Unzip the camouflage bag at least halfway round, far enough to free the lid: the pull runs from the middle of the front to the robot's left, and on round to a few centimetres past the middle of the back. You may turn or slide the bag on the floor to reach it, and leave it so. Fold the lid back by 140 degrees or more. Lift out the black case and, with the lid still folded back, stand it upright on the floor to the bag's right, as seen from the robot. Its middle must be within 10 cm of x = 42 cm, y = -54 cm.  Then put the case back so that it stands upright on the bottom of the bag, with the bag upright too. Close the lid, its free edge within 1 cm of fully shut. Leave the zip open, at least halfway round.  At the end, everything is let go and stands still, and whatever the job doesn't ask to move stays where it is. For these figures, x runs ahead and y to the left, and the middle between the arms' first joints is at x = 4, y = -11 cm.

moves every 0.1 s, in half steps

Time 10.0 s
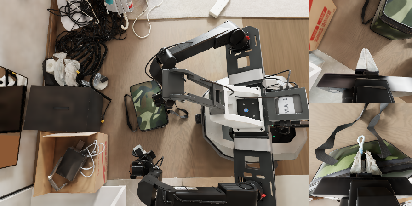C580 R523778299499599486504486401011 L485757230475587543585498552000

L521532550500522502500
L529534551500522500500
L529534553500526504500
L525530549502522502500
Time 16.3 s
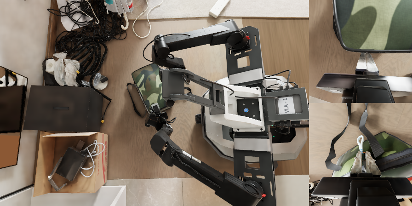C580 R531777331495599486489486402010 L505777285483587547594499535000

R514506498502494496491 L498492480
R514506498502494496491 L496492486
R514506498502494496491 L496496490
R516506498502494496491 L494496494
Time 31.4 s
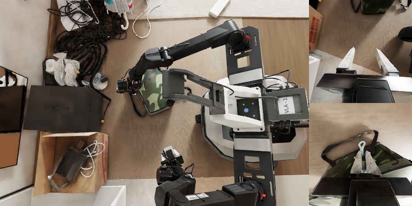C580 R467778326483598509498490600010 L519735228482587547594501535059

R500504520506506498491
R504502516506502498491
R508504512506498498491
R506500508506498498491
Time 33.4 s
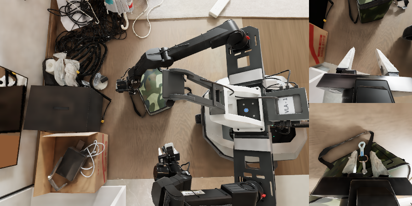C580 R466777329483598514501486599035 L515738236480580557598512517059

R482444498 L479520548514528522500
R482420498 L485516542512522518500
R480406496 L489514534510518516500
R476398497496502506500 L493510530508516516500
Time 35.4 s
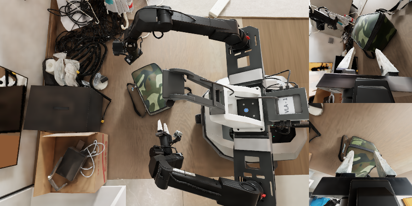C580 R474746362497600504572499570054 L512747269488535593552582476059

R504480576494542500500 L519510536515516528500
R504482576496542500500 L523510534515516528500
R504482576496542502500 L523508534515516530500
R499484550498526502500 L527506533517516530500
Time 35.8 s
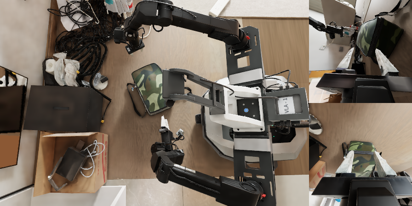C580 R476745374500600499588500547054 L516749275492524597531593480059

R493486528500510504500 L529506533517516532500
R490490506 L531508529517514530500
R488492498 L531508527517512530500
R490492496 L533506525517512530500
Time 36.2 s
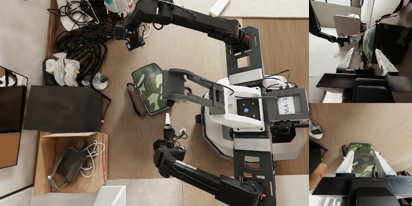C580 R477744379500600500590500543054 L522750281499510599506599490059

R490492494 L535506525517512530500
R490492496 L523512532510508518500
R494496498 L511520534504504506500
L505518534
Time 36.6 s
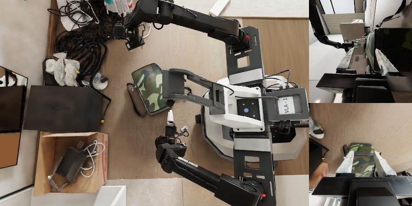C580 R476743378499600499590501543054 L525752286503504600494600496059

L504510520
L504508518
L502510518
L504510518
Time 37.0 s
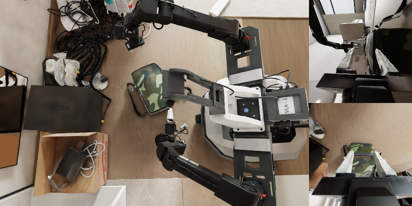C580 R476743378499600499590501543054 L525753288503504600494600497059

L504510518
L504510516
L504510518
L504508514
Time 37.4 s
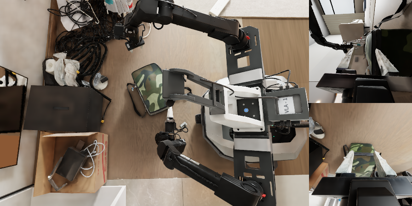C580 R476743378499600499590501543054 L525755291503504600493600497059

L504504510
L502502506
L502500504
L504500504
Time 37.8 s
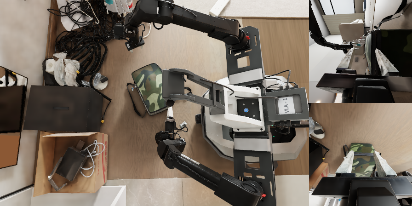C580 R476743378499600499590501543054 L525756292503503600493600497059

L504500504
L504500504
hold
hold
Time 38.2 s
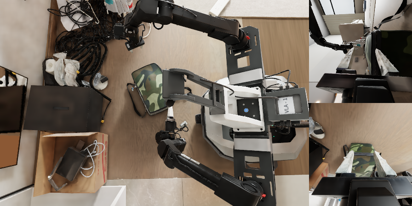C580 R476743378499600499590501543054 L526756292503503600494600497059

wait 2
L500502522
L501502544
L503498558
L503498560
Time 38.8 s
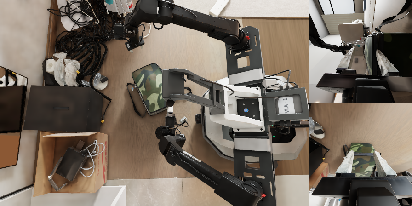C580 R476743378499600499590501543054 L526756300503504600494600496059

L503500558
L503500556
L503482540
L503468524
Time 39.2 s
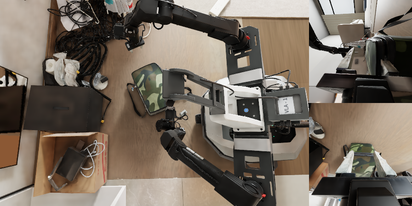C580 R476743378499600499590501543054 L526755309503503600493600497059

L488458502504502492500
L470450491510502486500
L445458475516504480500
L431468465519504474500
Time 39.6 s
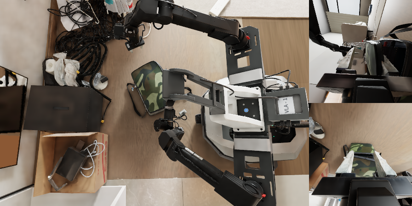C580 R476743378499600499590501543054 L523747308508495600510599504059

L441488469510500486500
L447478473506496492500
L449460475506496482500
L448452477506494486500
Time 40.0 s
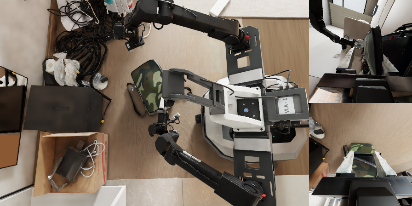C580 R476743378499600499590501543054 L514742304505490599524597509059

L439452475504492484500
L433460467501490472500
L449474473500492482500
L453482475498490482500
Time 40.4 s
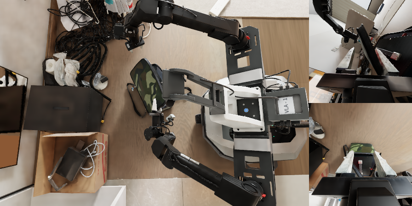C580 R476743378499600499590501543054 L505736300499488599540591511059

L453486475497490470500
L447486471499490466500
L445488471499488466500
L449494473499488466500
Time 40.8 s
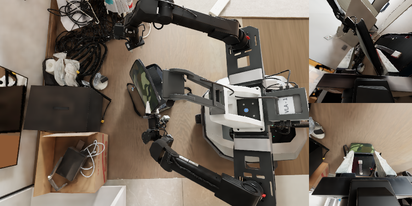C580 R476743378499600499590501543054 L497734296491491599562577513059

L455496475499490466500
L458498477501490466500
L458500477501490466500
L462502479503490466500
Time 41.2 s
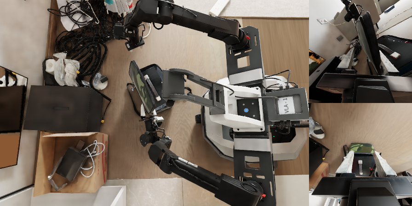C580 R476743378499600499590501543054 L490735293483494598580557518059

L462504479503490466500
L464506481503490466500
L466508481505490466500
L468510483507490466500
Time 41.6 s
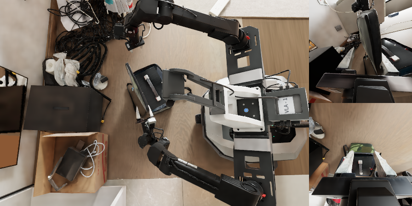C580 R476743378499600499590501543054 L484736290475495597591533525059

L470512483507490466500
L474516483507490464500
L474516483507490464500
L476518483509490466500
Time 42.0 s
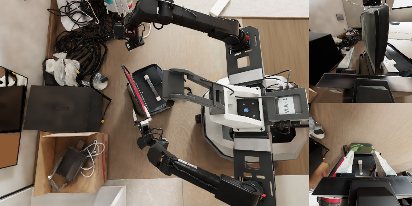C580 R476743378499600499590501543054 L479739288468497595595505532059

L476518483509492466500
L478520484509492466500
L478520484511490466500
L480520486511490466500
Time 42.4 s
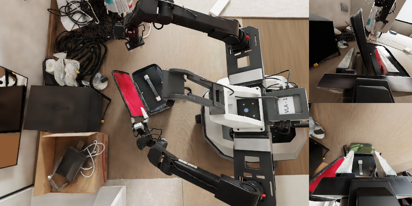C580 R476743378499600499590501543054 L475742286462498593591478536059

L484522486511492466500
L482520486513492466500
L482522486513490468500
L486524488513490466500
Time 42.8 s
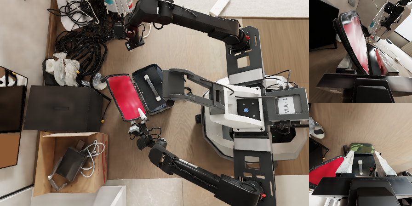C580 R476743378499600499590501543054 L472746284457499590579452538059

L488524488513492466500
L488522490513492466500
L488522490513490468500
L490524490513490468500
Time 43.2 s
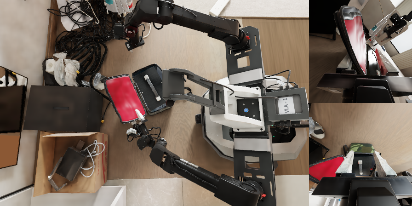C580 R476743378499600499590501543054 L470750283452501588564432536059

L490524492515492466500
L490524492515492466500
L490522492515490468500
L494524492515490468500
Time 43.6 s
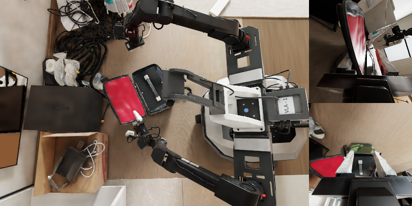C580 R476743378499600499590501543054 L468754283447504585542414530059

L496524494515490468500
L496524494515490468500
L494522494515488468500
L496522494513488468500
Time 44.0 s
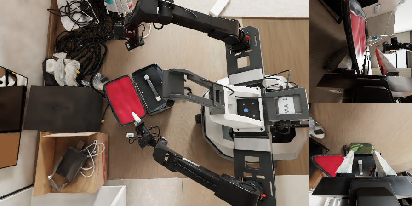C580 R476743378499600499590501543054 L468760281442508581517404522059

L496522496513488468500
L498522498515488468500
L500522498515488468500
L502522502515488468500
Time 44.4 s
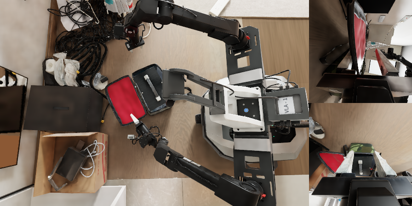C580 R476743378499600499590501543054 L467766280437516576488401511059

L500520504515488468500
L502520504515488468500
L504520504515488468500
L506520506513486468500
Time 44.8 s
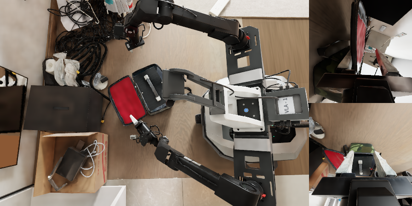C580 R476743378499600499590501543054 L468770280435522573467406499059

L506522506513486468500
R511502472 L508518506511488472500
R525504445 L508516506509490476500
R534504423 L506514506510490478500
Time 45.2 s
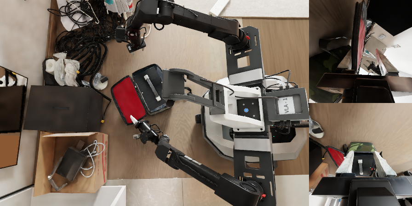C580 R478744376498600500591501541054 L469774281434530569449415487059

R534502415 L506514506510490480500
R532500417 L508514506508490478500
R532500417 L510514506508490478500
R532500417 L510512506508490480500
